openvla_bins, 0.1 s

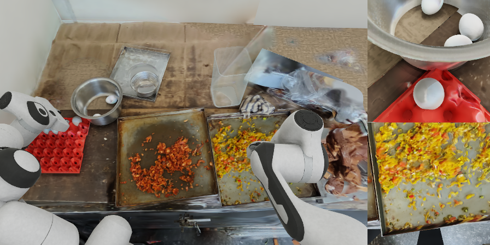R 306 125 890, 0 47 88, 100 4 -1, 78. L -558 -25 1192, 28 19 94, 70 62 -34, 54. Camera 1164, -1 -48 -88

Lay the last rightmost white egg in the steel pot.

128 128 128 128 128 128 255 130 129 137 129 129 127 180
